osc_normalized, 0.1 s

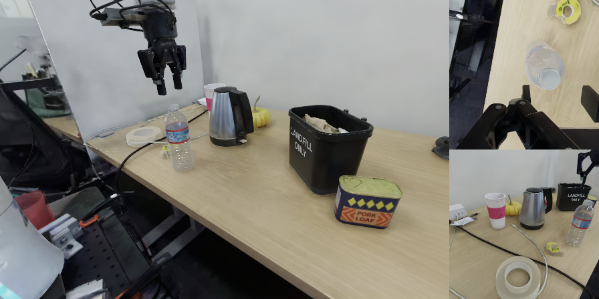R 397 118 238, 0 1 -100, 94 35 0, 60. Camera 121 -400 356, 57 67 -47, 74 -67 -6

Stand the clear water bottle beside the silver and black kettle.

[-0.002, 0.001, -0.033, 0.000, 0.000, 0.000, -0.35]
